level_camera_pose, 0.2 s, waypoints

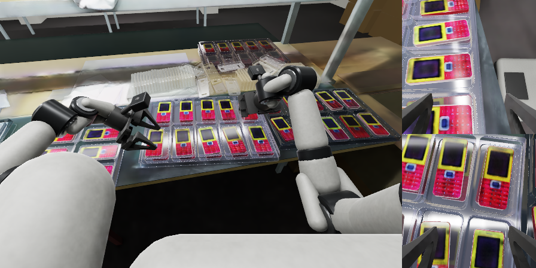R 167 417 523, -13 80 59, 98 0 22, 74. L -135 418 395, 77 64 2, 2 1 -100, 75. Base. Camera 535, 0 72 70, 100 0 0
R542604381487580559598500522074 L466604349577564502502501400075 B500500500

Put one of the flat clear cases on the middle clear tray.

R542604381487580559598500522075 B509504498
